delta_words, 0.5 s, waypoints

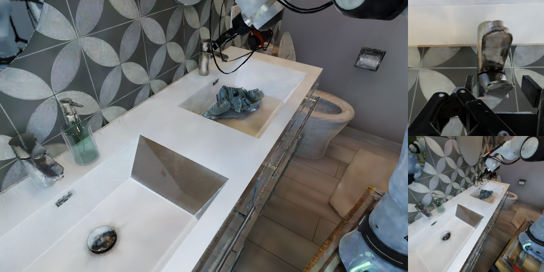R 68 370 996, -57 71 41, -58 0 -82, 61. Camera 518, 1 65 76, 100 -1 0

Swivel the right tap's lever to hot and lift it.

R right 0 tipaway 0 close 44
